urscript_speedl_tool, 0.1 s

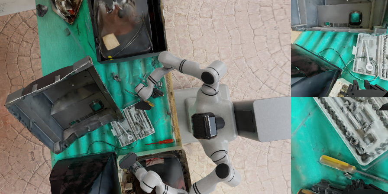R -27 1499 105, 0 100 0, -99 0 12, 13. L -114 1291 -277, -38 91 17, 77 21 60, 21. Camera 1511, -1 100 6, 100 1 0

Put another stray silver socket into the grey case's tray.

speedl(in_tool([-0.004, -0.013, -0.137, 0.03, -0.01, 0.02]), a=5) # right
rq_move(255) # right
speedl(in_tool([0.000, 0.000, 0.000, 0.00, 0.00, 0.00]), a=5) # left
rq_move(174) # left
